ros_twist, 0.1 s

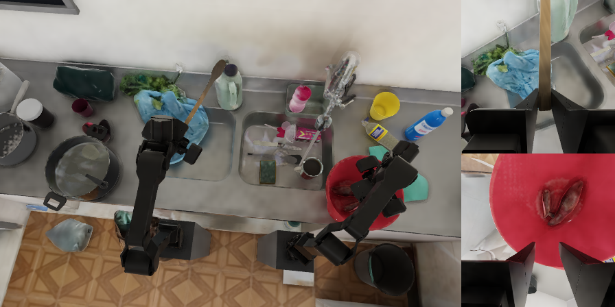R 204 -443 346, -5 -29 -96, 92 35 -16, 31. L 325 221 382, 63 -2 -77, -36 -89 -27, 12. Camera -17 5 1240, 33 4 -94, 9 -100 -1

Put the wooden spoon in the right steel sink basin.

right_twist: {linear: {x: 0.000, y: 0.000, z: 0.000}, angular: {x: 0.00, y: 0.00, z: 0.00}}
right_gripper: {position: 0.031}
left_twist: {linear: {x: 0.059, y: -0.280, z: -0.056}, angular: {x: 0.27, y: -0.05, z: -1.05}}
left_gripper: {position: 0.000}
